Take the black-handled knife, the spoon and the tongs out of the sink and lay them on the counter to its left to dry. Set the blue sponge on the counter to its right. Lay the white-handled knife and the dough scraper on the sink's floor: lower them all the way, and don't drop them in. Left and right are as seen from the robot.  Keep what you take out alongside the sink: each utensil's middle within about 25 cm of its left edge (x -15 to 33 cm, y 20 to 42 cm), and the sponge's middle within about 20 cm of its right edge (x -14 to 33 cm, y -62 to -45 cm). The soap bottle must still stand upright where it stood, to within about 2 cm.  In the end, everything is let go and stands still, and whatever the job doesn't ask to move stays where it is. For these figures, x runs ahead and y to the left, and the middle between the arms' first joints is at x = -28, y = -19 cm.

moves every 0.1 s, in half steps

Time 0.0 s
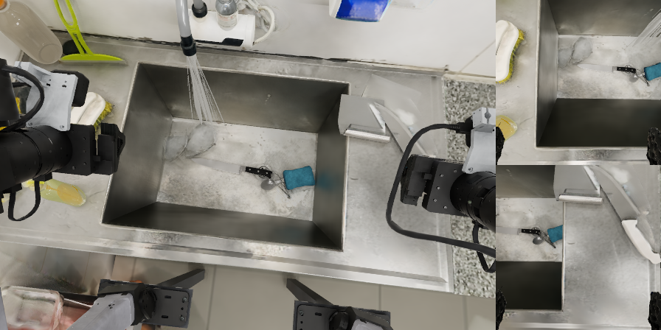C575 R568617280504589545599501488094 L439617293508588547599499487094

R495510509503490494500
R492520519507482485500
R481556536502466480500
R474574549502456474500
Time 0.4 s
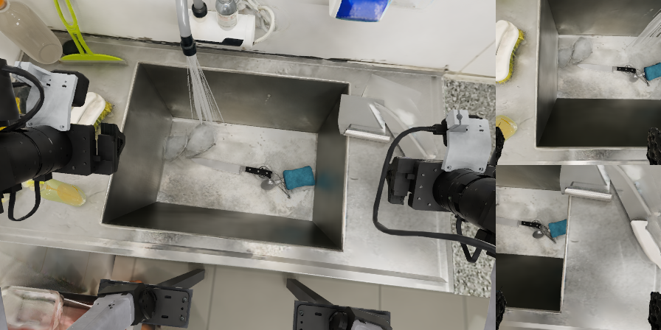C575 R564626282502591541600499498094 L439617293508588547599499487094

R467598557499444468500
R461614562499438466500
R460626566499432464500
R460634570497430464500
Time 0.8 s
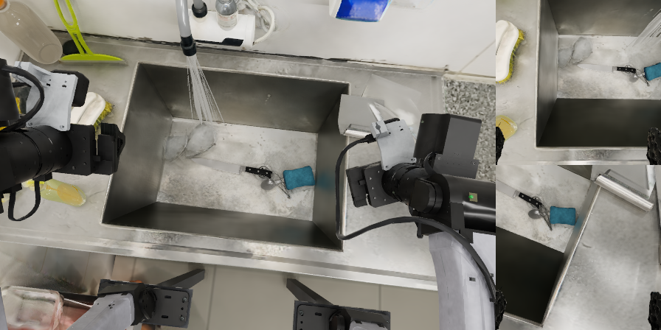C575 R555648287499594534595490530094 L439617293508588547599499487094

R460640572495430462500
R458640572495430464500
R460642570495428464500
R462644566495428466500
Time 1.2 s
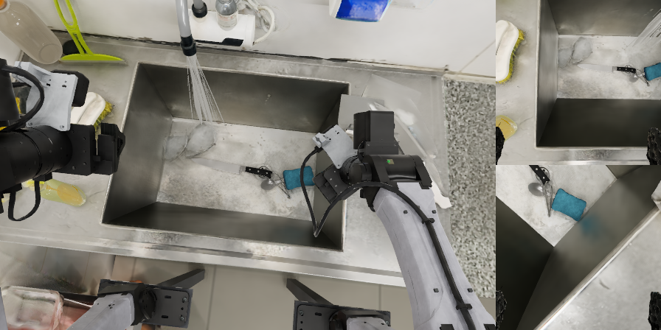C575 R547674294501597525576483563094 L439617293508588547599499487094

R463648562495428468500
R465650559493428468500
R471652557491428471500
R475654555489428473500
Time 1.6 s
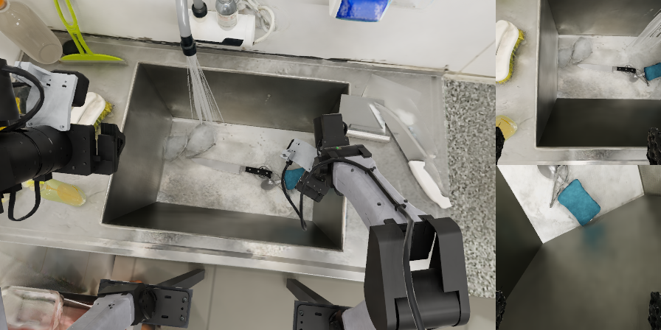C575 R540701298505599515547485587094 L439617293508588547599499487094

R483650556490430475500
R486646562492430477500
R492646561490432481500
R497650553486434481500
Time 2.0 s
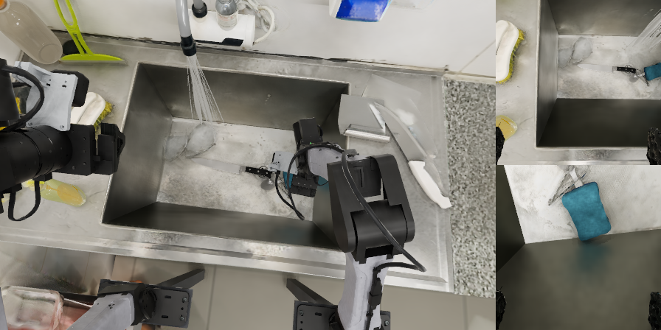C575 R538728305509599508516490598094 L439617293508588547599499487094

R502652546484438483500
R507654537484442483500
R509644529485450485500
R512634523487458487500
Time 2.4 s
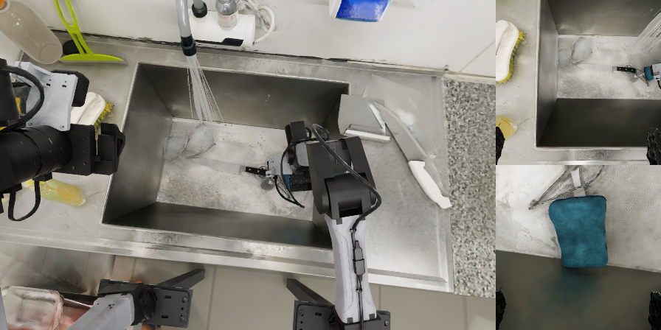C575 R538754311512599504491497600094 L439617293508588547599499487094

R515612515491470491500
R517598509493478493500
R518576502493486493500
R516562501495492492500
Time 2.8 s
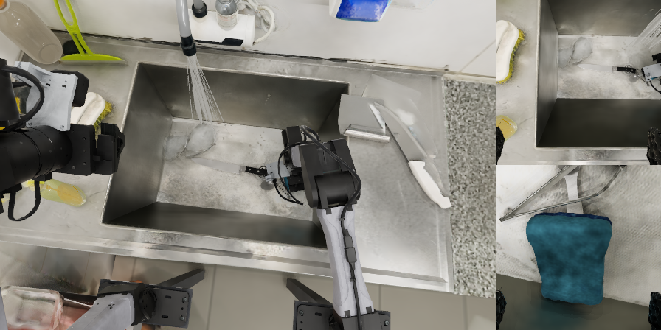C575 R538769313513599504480498598094 L439617293508588547599499487094

R518536494495496494500
R517520492495498494500
R517510490493498495500
R517510490493498495500
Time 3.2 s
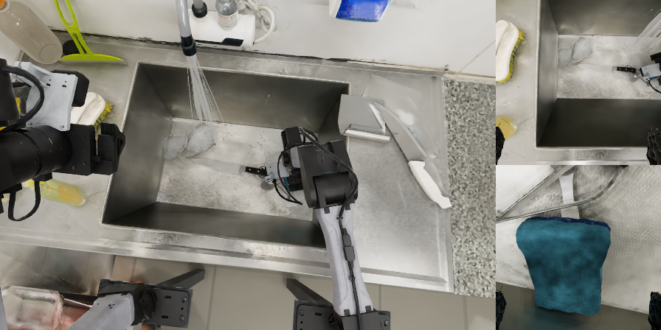C575 R538771314513599505479497598094 L439617293508588547599499487094

R517510488493498495500
R518512482491498495500
R516512480491500495500
R510508483493500495500
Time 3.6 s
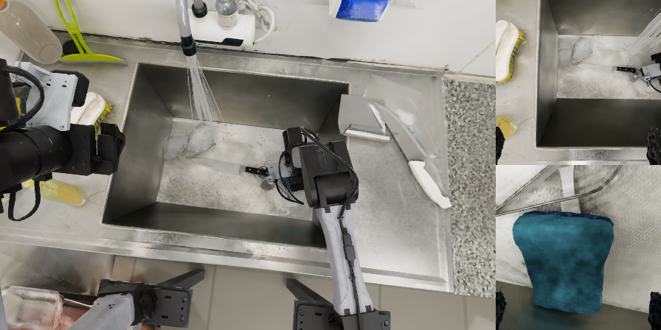C575 R540772314514599505479498598094 L439617293508588547599499487094

R505502488494500497500
R501498490
R499498492
R499500494
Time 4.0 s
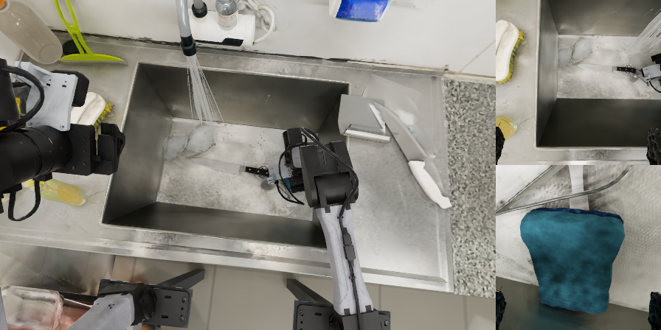C575 R540772313515599503479500598094 L439617293508588547599499487094

R498500496
hold
hold
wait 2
R500520500
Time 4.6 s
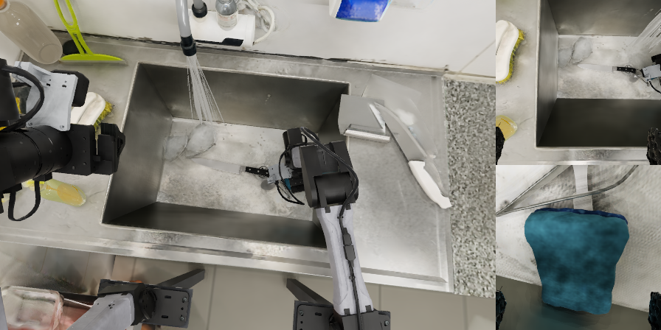C575 R541772313515599502479501598094 L439617293508588547599499487094

R502542500
R506554497
R507556493
R508544499
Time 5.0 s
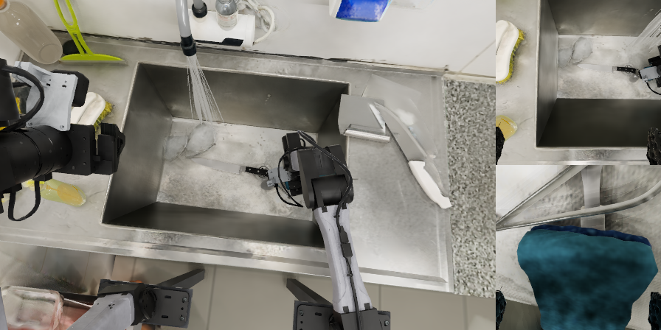C575 R541781311516599501479503598094 L439617293508588547599499487094

R507532509
R507522515
R509518513
R509514509
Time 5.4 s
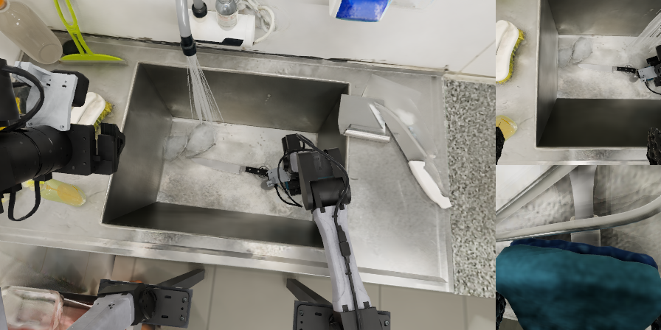C575 R541785312515599502479501598094 L439617293508588547599499487094

R508512503
R508508501
R508504501
R508502501
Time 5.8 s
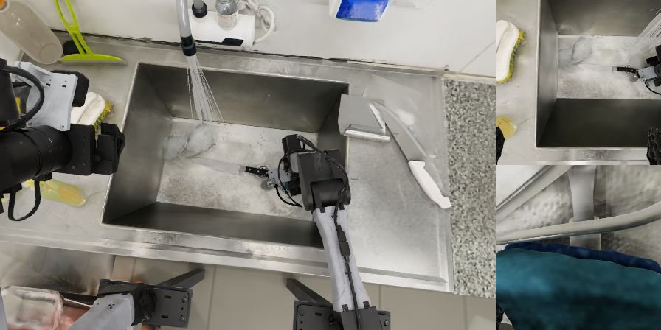C575 R541786312515599502479501598094 L439617293508588547599499487094

R506502503
R506502503
R506502501
R506502499
R504502498
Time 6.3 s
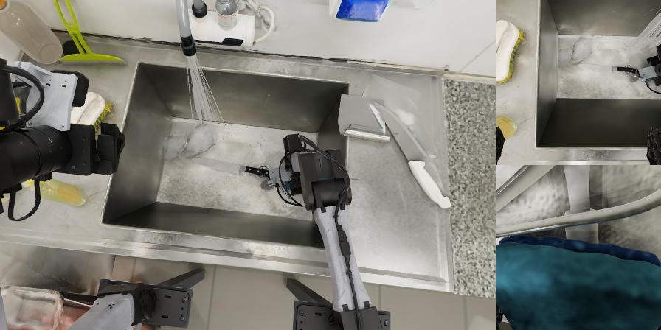C575 R542786313515599502479501598094 L439617293508588547599499487094

hold
hold
hold
R500502498500500500460
R500502498500500500460
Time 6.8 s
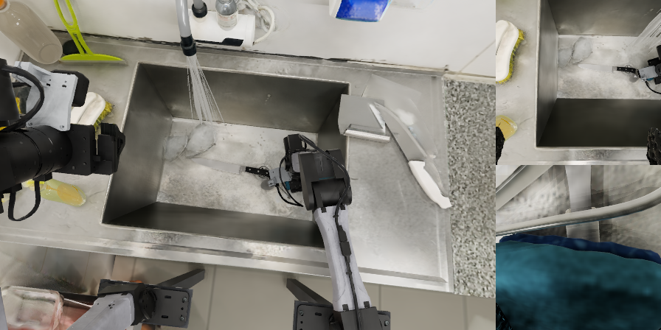C575 R542786313515599502479501598070 L439617293508588547599499487094

R500502498500500500469
R500502500500500500481
R500502500500500500482
R498500500502500500482
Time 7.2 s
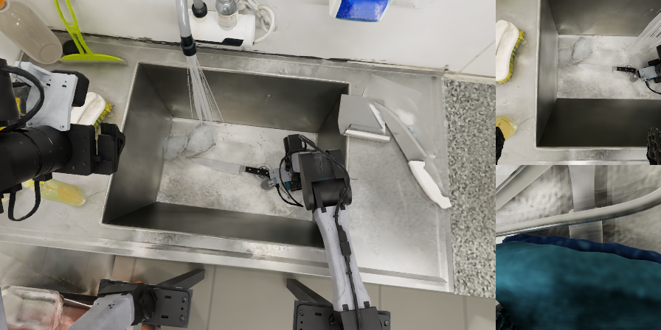C575 R542786313515599502479501598064 L439617293508588547599499487094

R496464522506500501490 L508504501506496497469
R494426543510500501490 L516508503514492495469
R492388539508502501490 L531538507511488489483
R486356545510502501490 L539556514511484487500
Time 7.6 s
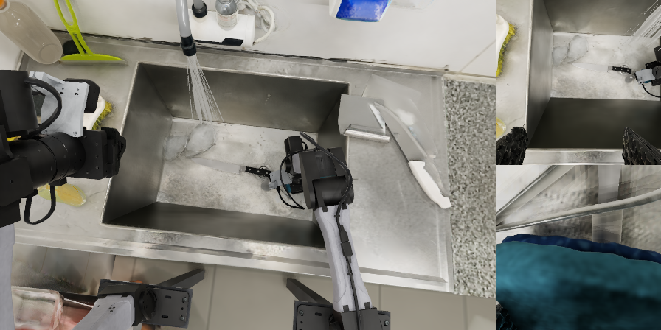C575 R543781309516599500479504598064 L442622293510588547599495489064

R468322549512506503490 L551584526506480481500
R453304540510508503490 L557606535504478480500
R449296517504514504490 L566628538500476478500
R443296495500514504490 L570638542496476478500
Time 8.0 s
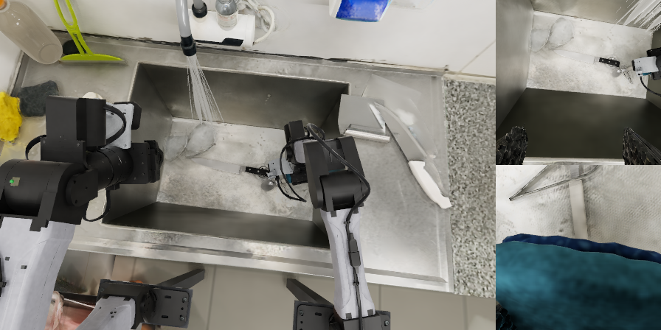C575 R539756313516599503481500598064 L453645293515591540599485496064

R449298474496516504490 L572634542498474476500
R461300463494520505490 L572634544500474476500
R472302454494522505490 L576634541500474476500
R479302448492522505490 L580630541500474476500
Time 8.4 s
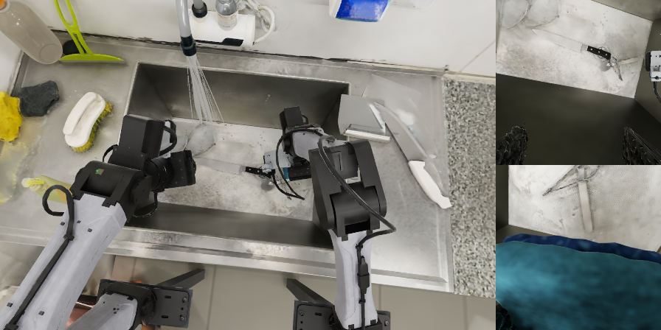C575 R535728310516599501488501599064 L464670294519593533597477508064

R486302439492522505490 L584628541500474476500
R490302435492522505490 L584630539500474476500
R501306426492520503490 L585630534496474476500
R509310419494520503490 L587630532494474478500
